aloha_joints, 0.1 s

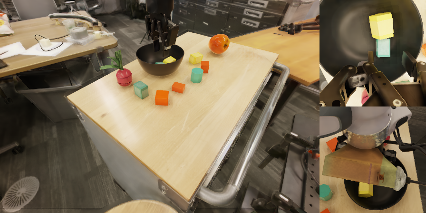R joints -10 28 13 -94 -7 119 -71, 670 10 86, -1 0 -100, -97 25 1, 48. Camera 359 392 313, 46 -54 -70, -78 -63 -2
[-0.171, 0.480, 0.218, -1.634, -0.118, 2.083, -1.231, 0.55]

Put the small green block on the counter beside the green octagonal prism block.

[-0.168, 0.498, 0.217, -1.636, -0.125, 2.116, -1.234, 0.55]
